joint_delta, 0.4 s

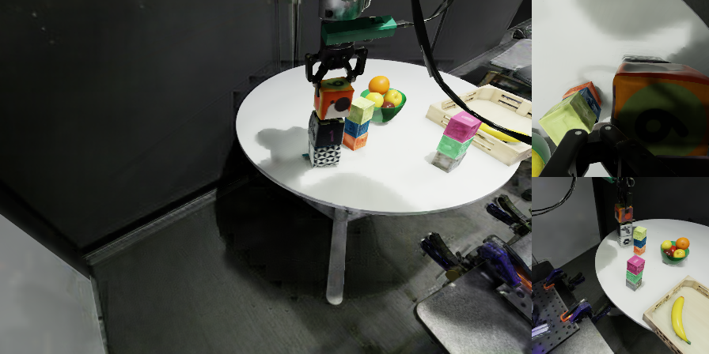R joints 7 30 7 -97 -3 125 34, 648 153 235, -4 1 -100, 32 95 0, 73. Camera 156 550 564, 66 -25 -71, -43 -90 -8

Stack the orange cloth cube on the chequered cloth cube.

R508507495506489517515460
